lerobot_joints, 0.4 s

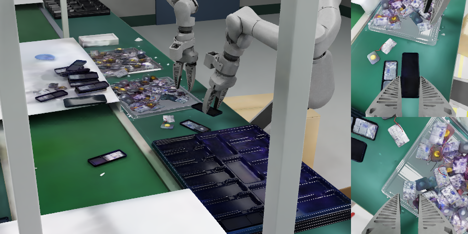R joints 44 -50 -137 -121 133 -51 -38, 353 -205 67, 0 -4 -100, 64 -77 3, 49. L joints 18 56 66 -137 -89 76 21, 340 34 66, 13 -35 -93, -94 -35 0, 49. Camera 1126 1698 837, -33 -85 -40, -93 36 0
{"right_j1.pos": 43.9, "right_j2.pos": -49.7, "right_j3.pos": -136.9, "right_j4.pos": -121.0, "right_j5.pos": 133.4, "right_j6.pos": -51.2, "right_j7.pos": -38.3, "right_grip.pos": 41, "left_j1.pos": 18.3, "left_j2.pos": 56.1, "left_j3.pos": 66.0, "left_j4.pos": -137.2, "left_j5.pos": -88.8, "left_j6.pos": 75.9, "left_j7.pos": 20.7, "left_grip.pos": 41}

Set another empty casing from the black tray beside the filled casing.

{"right_j1.pos": 43.9, "right_j2.pos": -49.7, "right_j3.pos": -136.9, "right_j4.pos": -121.0, "right_j5.pos": 133.4, "right_j6.pos": -51.2, "right_j7.pos": -38.3, "right_grip.pos": 41, "left_j1.pos": 15.3, "left_j2.pos": 55.9, "left_j3.pos": 75.4, "left_j4.pos": -135.4, "left_j5.pos": -83.2, "left_j6.pos": 69.7, "left_j7.pos": 18.6, "left_grip.pos": 32}
